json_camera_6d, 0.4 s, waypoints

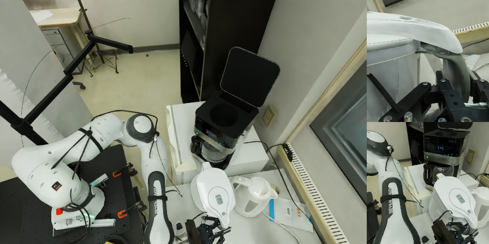R 176 422 775, 93 -25 28, 34 89 -32, 26. Camera 943, 0 -61 -80
{"arm": {"position": [0.176, 0.422, 0.775], "rotation": [0.172, -0.391, -0.904, 0.338, 0.885, -0.319], "gripper": 0.026}}

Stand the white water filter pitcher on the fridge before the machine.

{"arm": {"position": [0.177, 0.411, 0.766], "rotation": [0.185, -0.365, -0.913, 0.343, 0.894, -0.288], "gripper": 0.000}}
